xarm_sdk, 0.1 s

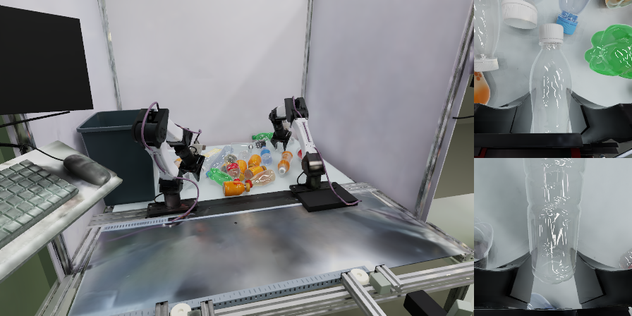R 533 -357 28, 34 -36 -87, -71 -70 2, 55. L 204 210 45, 44 -33 -84, -60 -80 0, 51. Camera -994 251 608, 91 -19 -37, -22 -98 -2
right.set_servo_cartesian([532.8, -356.9, 27.8, 178.9, -29.6, -44.8])
right.set_gripper_position(541)
left.set_servo_cartesian([204.2, 209.8, 45.1, 179.8, -33.2, -36.9])
left.set_gripper_position(501)

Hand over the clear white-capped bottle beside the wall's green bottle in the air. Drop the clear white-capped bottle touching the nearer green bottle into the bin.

right.set_servo_cartesian([535.7, -356.5, 101.7, 182.2, -32.8, -46.5])
right.set_gripper_position(148)
left.set_servo_cartesian([204.3, 209.5, 107.8, 179.9, -33.6, -37.2])
left.set_gripper_position(106)
